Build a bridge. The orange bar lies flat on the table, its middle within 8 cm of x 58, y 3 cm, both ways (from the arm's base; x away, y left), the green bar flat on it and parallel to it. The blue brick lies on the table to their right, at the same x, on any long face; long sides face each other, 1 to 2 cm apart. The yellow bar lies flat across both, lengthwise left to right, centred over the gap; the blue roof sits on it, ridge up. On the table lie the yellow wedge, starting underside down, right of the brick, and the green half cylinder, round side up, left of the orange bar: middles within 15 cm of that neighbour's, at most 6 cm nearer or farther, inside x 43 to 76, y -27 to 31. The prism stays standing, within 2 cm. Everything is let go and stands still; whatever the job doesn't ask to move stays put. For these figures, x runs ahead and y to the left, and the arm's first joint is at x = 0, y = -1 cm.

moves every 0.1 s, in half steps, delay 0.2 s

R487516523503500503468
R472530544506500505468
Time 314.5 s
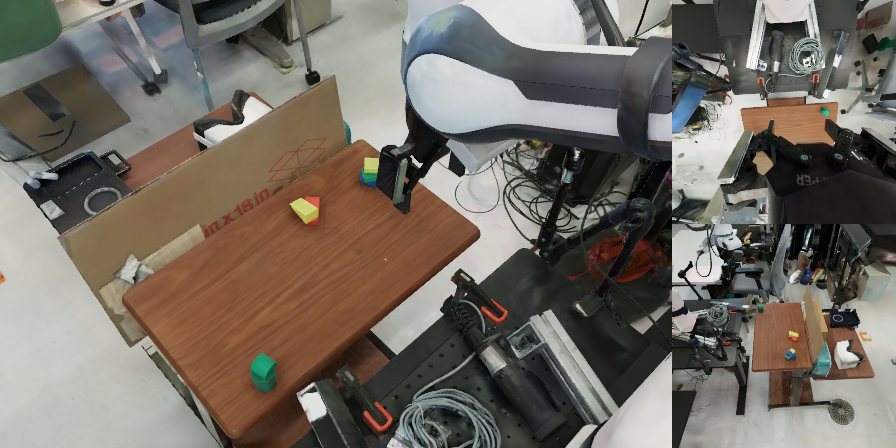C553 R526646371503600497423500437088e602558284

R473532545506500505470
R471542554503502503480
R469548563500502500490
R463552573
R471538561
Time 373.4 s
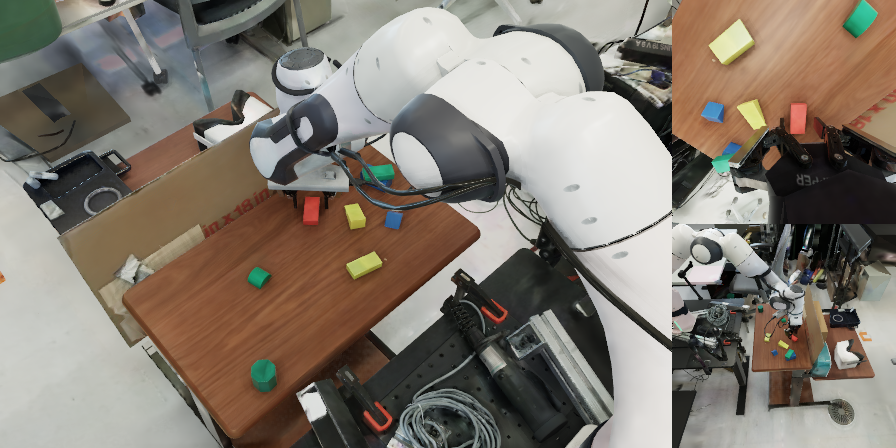C553 R486738442501600500400501503056e536603361

R497518503
R497516503
R497514503
R498510506
R498508506
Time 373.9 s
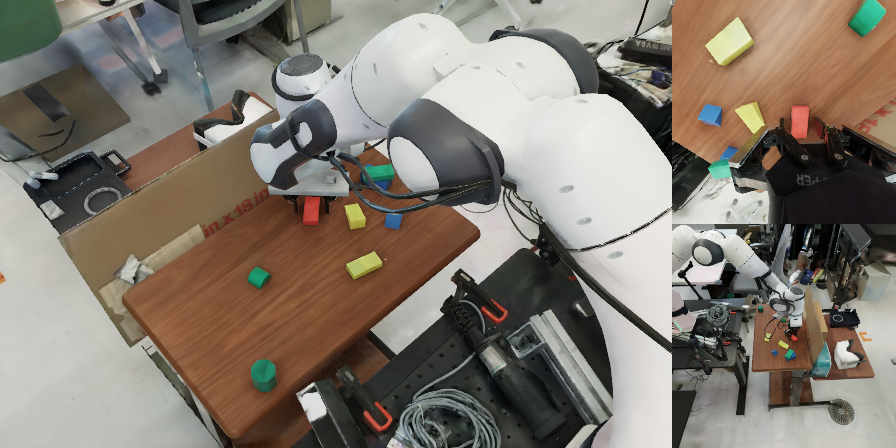C553 R487741441502600499400502503056e536605361

R496506507
R496506507
R496506507
R496506507
R496504505
R497504503
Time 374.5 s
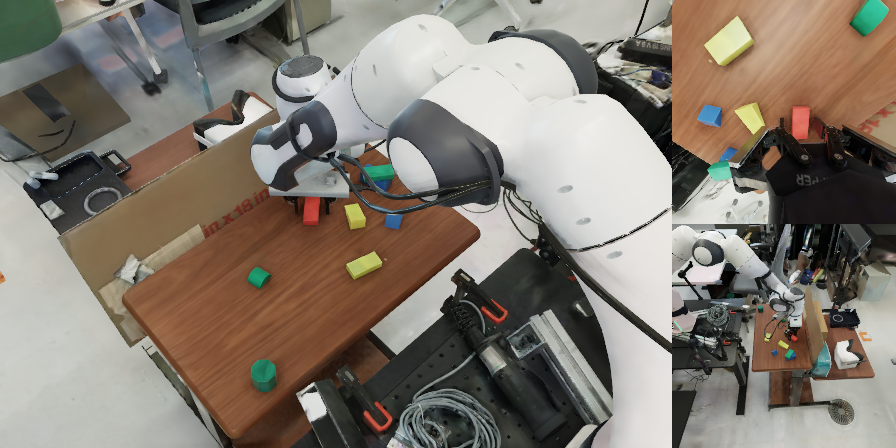C553 R486741441502600499400502503056e536605361

hold
hold
hold
hold
R498498499499502502460
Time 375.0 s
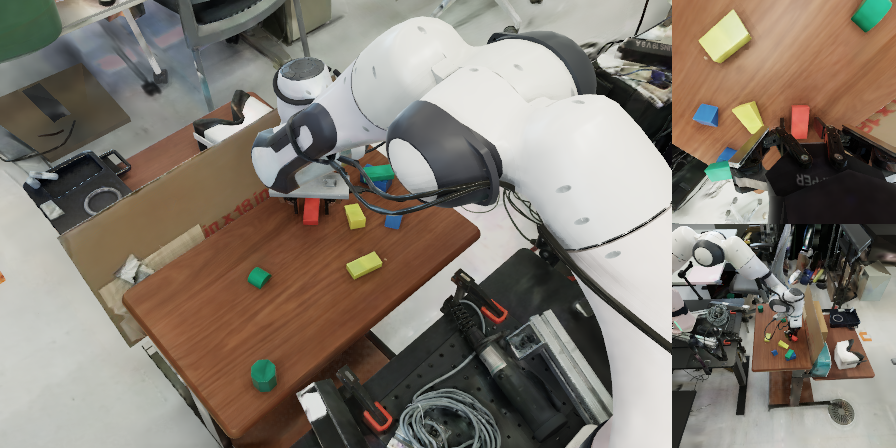C553 R486742442501600500400501503056e536605362

R498500499499502502460
R498498499499502502460
R498498499499500502460
R498498499499500502466
R498498499499500502472
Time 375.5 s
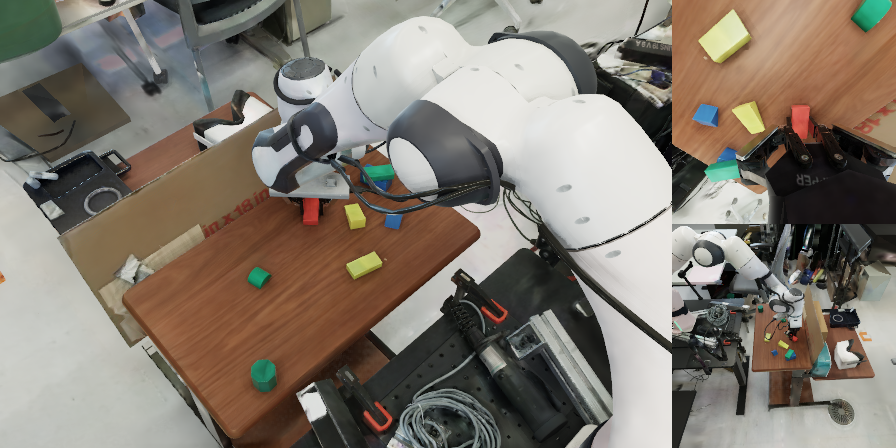C553 R486742442501600500400501503029e536605362

R498488499500500500472
R498480499500500500472
R501464498
R503452497
R504456495
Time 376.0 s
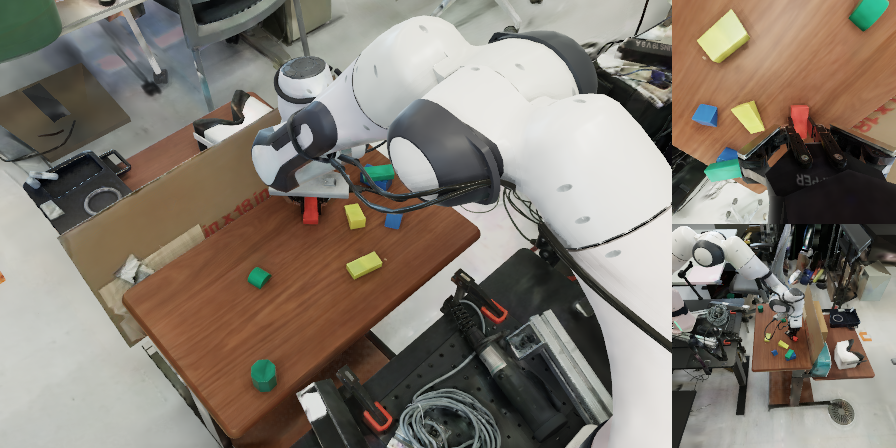C553 R486741442500600500400500504029e536605362

R509466489
R513480484
R515488481
R515492481
R515492481
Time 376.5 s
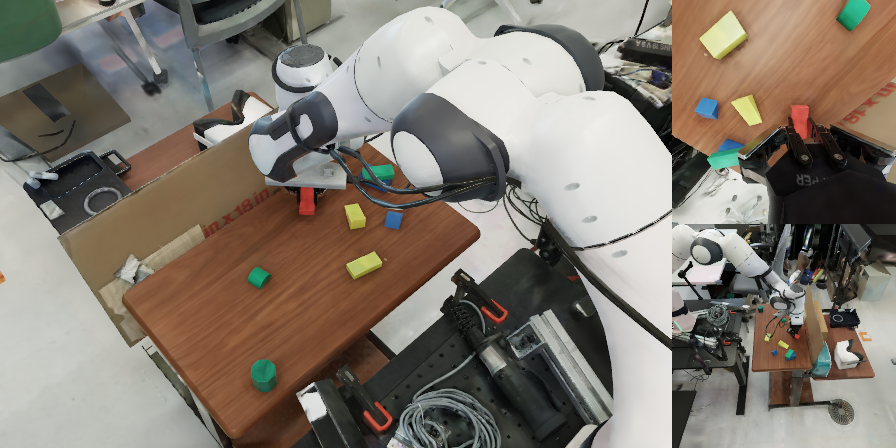C553 R484737444499600502400499504029e537603361

R513490484
R509490489
R507492495
R504496498
hold
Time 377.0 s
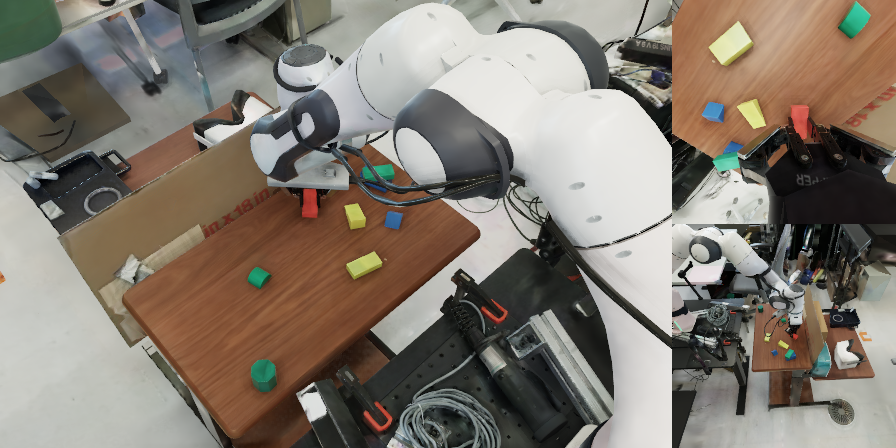C553 R486736442500600499400500504029e537601360

hold
R500504503
R499502504
R499502504
R497502503
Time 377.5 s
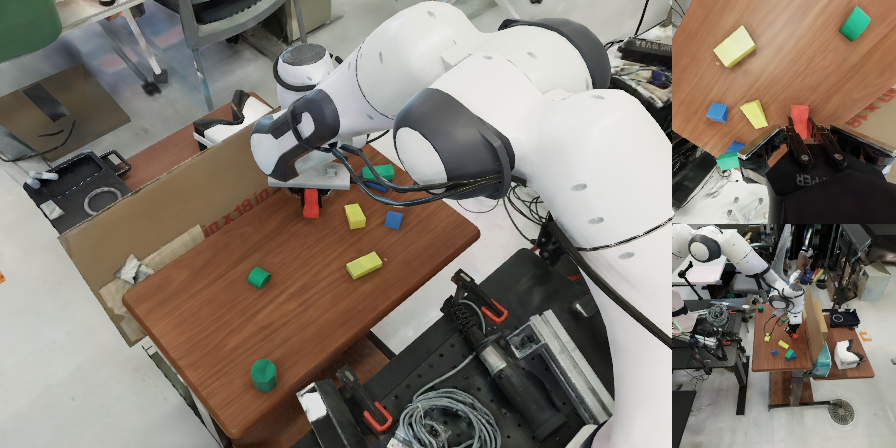C553 R486735441501600500400501504028e537600360

R497502503
R497502503
R497502503
R499494489500484500490
R500486474500470500490
R503486456500456500490
R504486441502450501490
R505488434500446503490
R508492429500446503490
R510496431500444503490
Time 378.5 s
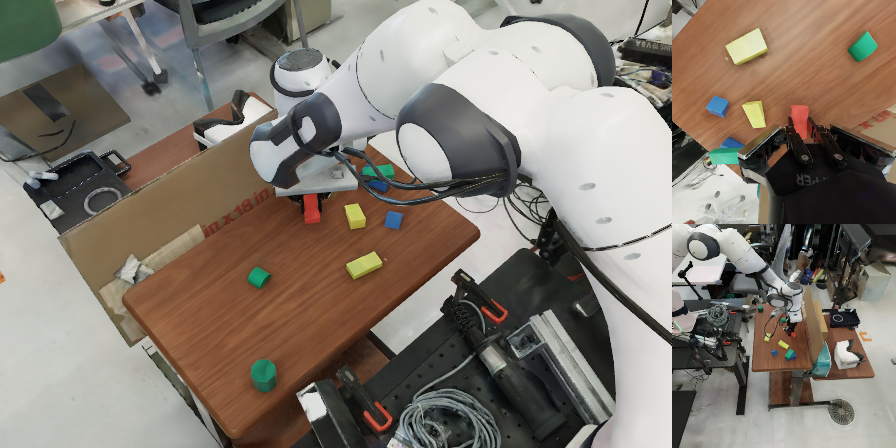C553 R486735435502600499402501481028e538597358

R510498434502444504490
R511502439502448504490
R510504446502452504490
R508504455500460503490
R505506468499468504490
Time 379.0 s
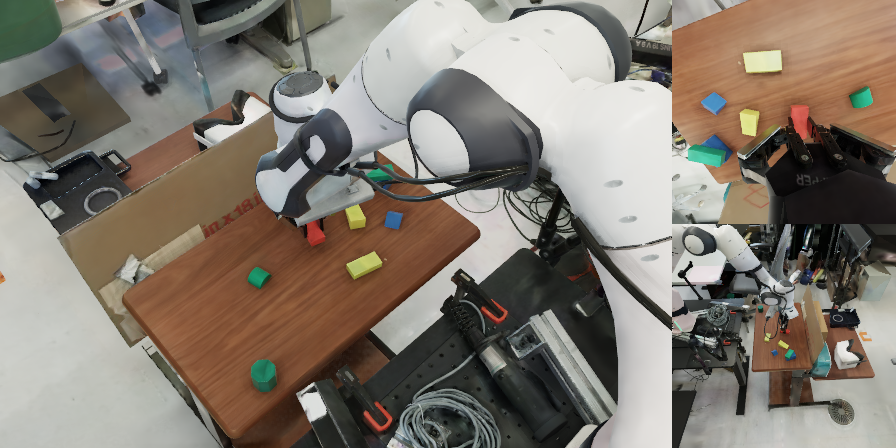C553 R487737424502600500413502451028e539593356

R504506480501476506490
R503508490502482504490
R502508494502484504490
R498512496502488504490
R496514499502492504490
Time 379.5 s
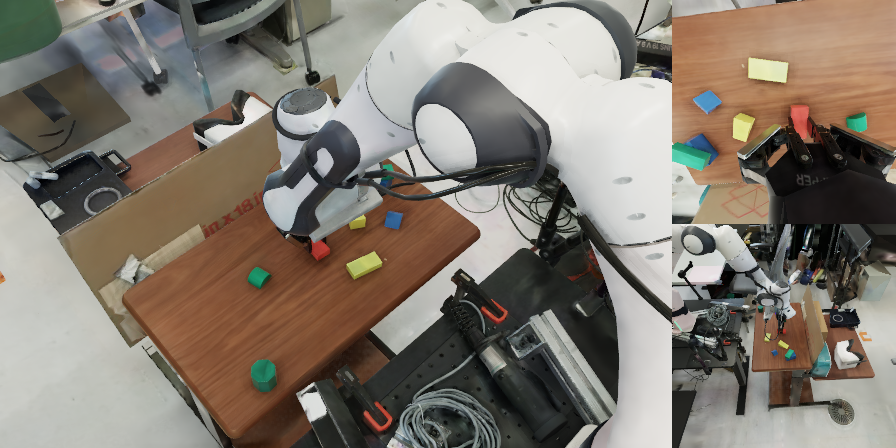C553 R488740419502600499421501439028e540592356

R494514501502494504490
R495512503502496504490
R493510505502496504490
R492506506502496504490
R492506506502496504490
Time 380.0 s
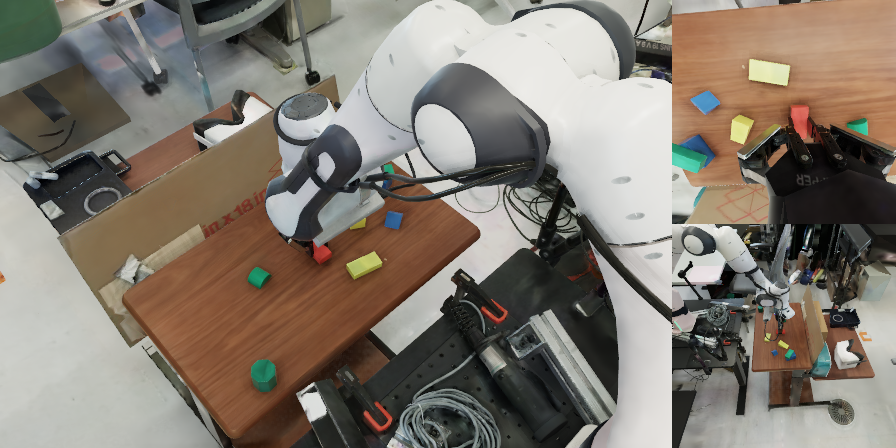C553 R489741418503600499422501437028e540592356

R492504506502496507490
R493506505
R497504503
hold
hold
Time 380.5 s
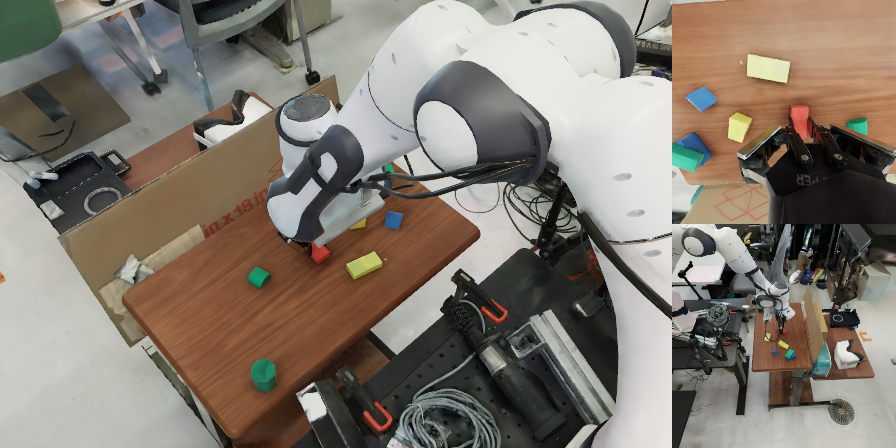C553 R488742419500600500423500436028e540593357

hold
hold
R501498498500500497540
R501498498500500497540
R507484495500502497540
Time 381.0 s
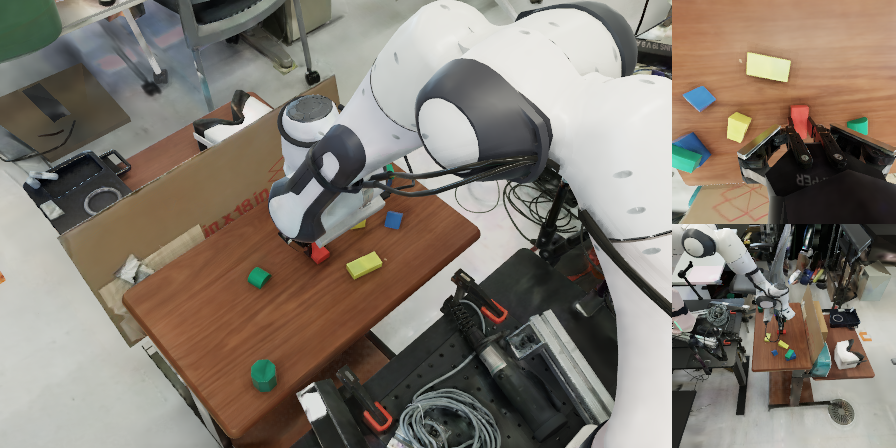C553 R488742419499600500423500436028e541593358

R510470490500502497540
R522446505500510497540
R532424521500518497534
R548420542498524499525
R559426554497530497515
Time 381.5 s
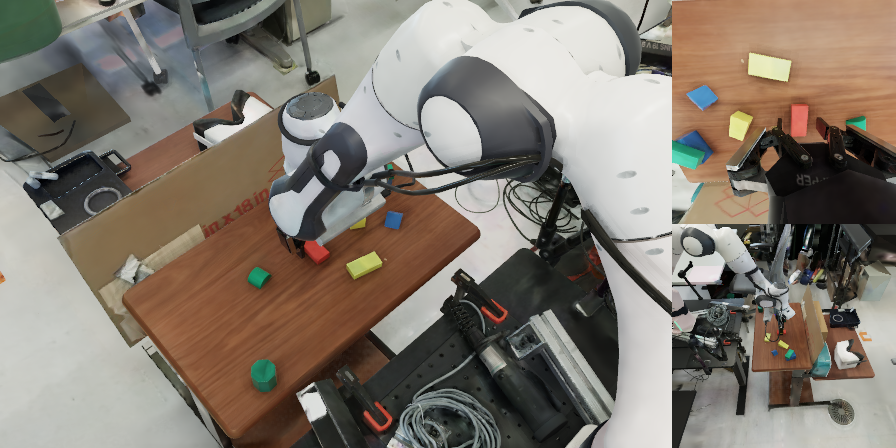C553 R488738421499600501422500437072e542591357

R563440556496532499506
R561454558496532499500
R556464561496532499500
R549470563496532499500
R547474569496534499500
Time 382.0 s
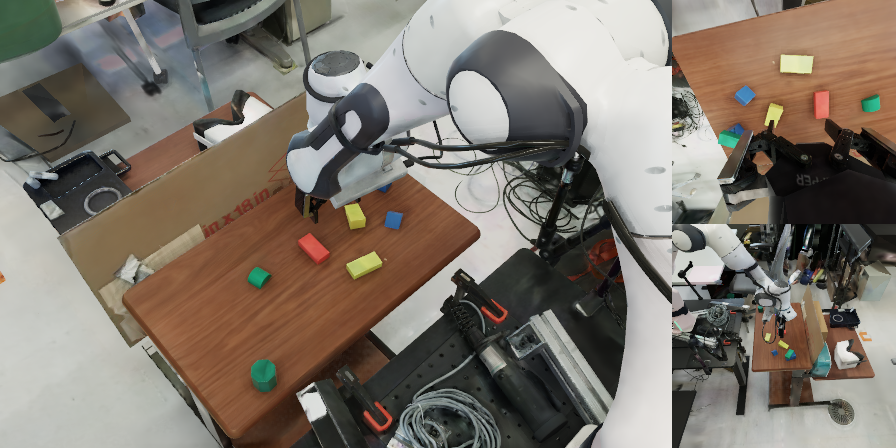C553 R500728433500600502414501449088e548586357

R546478574494534501500
R545482575494532501500
R543492577494532501500
R537502572494530501500
R531510564497528500500
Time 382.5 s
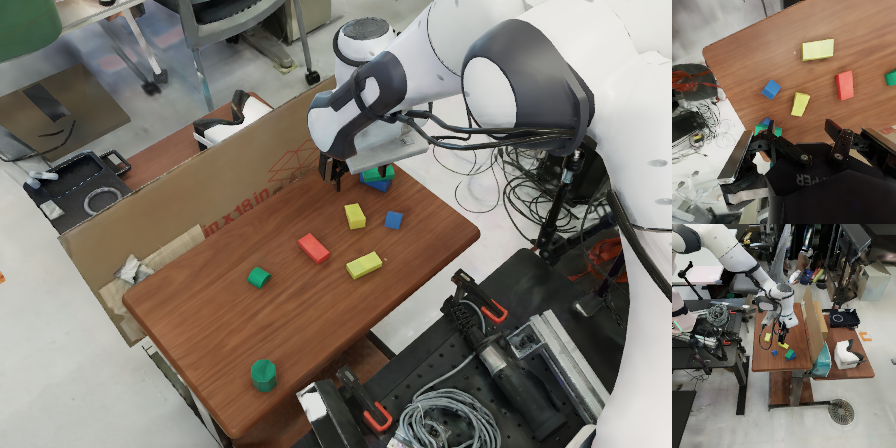C553 R511723446500600502407501464088e552587360

R521512553497524500500
R511510540497520500500
R505514532494516501500
R501516527494516501500
R501518524494514501500
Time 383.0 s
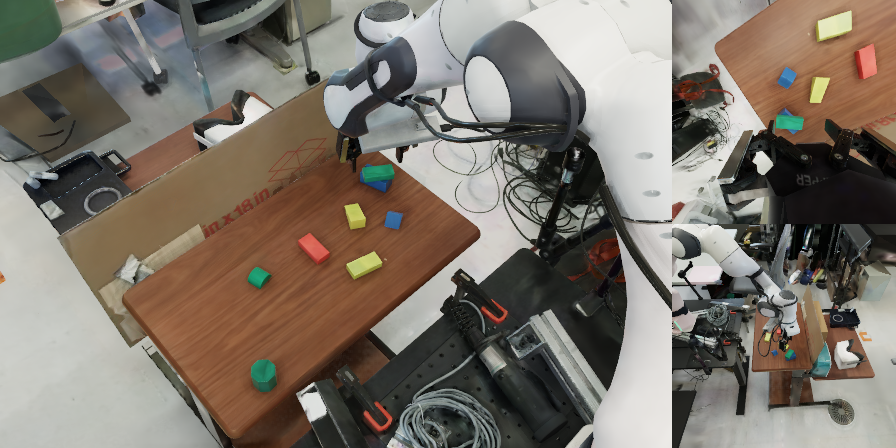C553 R517724455501600502403501475088e554590364

R502518523496514502500
R502516520496514502500
R502516520496514502500
R502514520497512500500
R499512517497512500500
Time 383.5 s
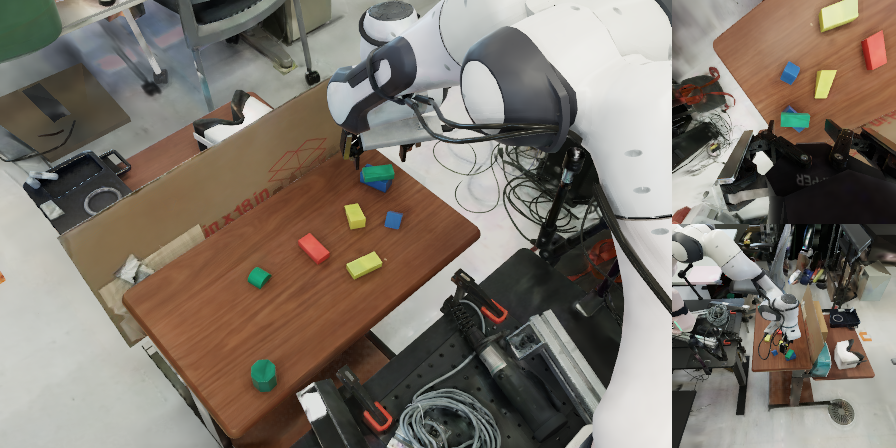C553 R519727458500600501402501479088e554593366

R496510512497510500500
R492506509496508502500
R492504506496508502500
R492502506496508502500
R492502506496508502500
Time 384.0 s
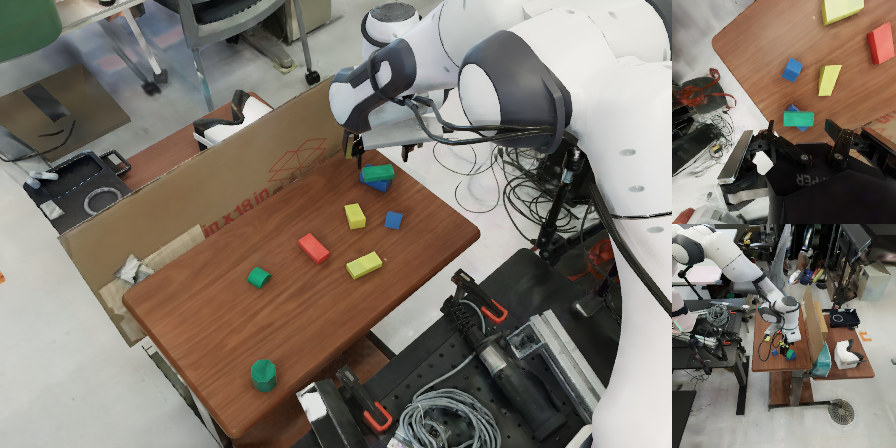C553 R520728459501600502402501481088e554595367

R495502506497506500500
R496502505
hold
hold
hold
